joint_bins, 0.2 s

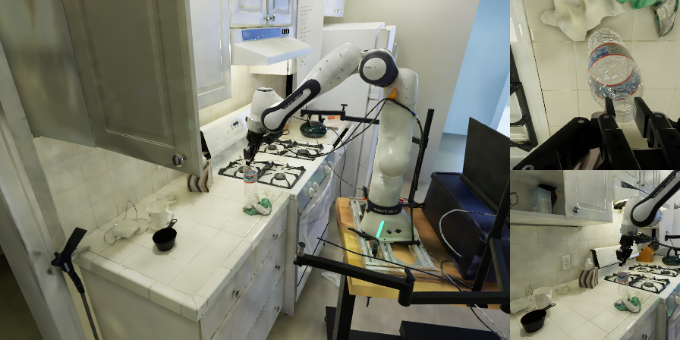R joints -11 3 -3 -129 -2 146 6, 564 -146 203, 21 -6 -98, 30 95 0, 25. Camera 339 1113 780, 14 -89 -43, -99 -16 0

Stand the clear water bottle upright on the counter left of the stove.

129 119 130 137 127 110 131 0
